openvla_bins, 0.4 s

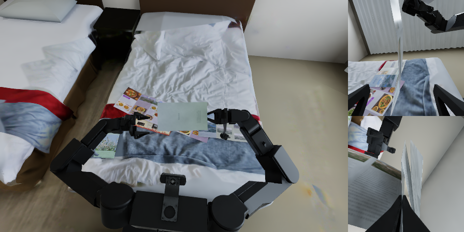R 139 3 841, -100 0 -2, 2 -11 -99, 2. L -140 49 987, 100 -2 4, 3 89 -45, 85. Camera 1152, 3 -57 -82

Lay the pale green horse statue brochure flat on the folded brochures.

128 128 128 128 128 128 0 132 131 129 114 130 131 230
